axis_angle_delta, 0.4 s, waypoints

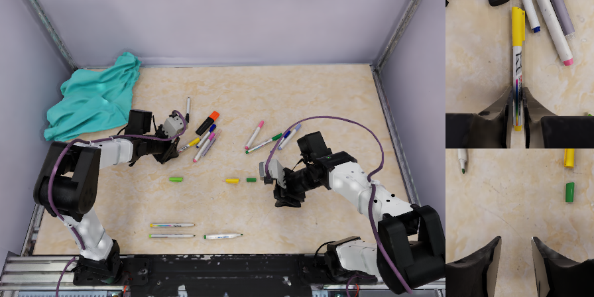R 187 -153 76, -1 70 -72, 100 -1 -2, 38. L 370 157 18, 41 -57 -71, -81 -59 1, 9. Camera -156 -26 969, 49 2 -87, 0 -100 -3

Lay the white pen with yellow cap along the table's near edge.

right rotation: -0.92 -0.28 -0.27 0.1; gripper: 3.8
left position: -0.2 0.0 4.1; rotation: 0.25 0.12 -0.96 0.8; gripper: 0.0
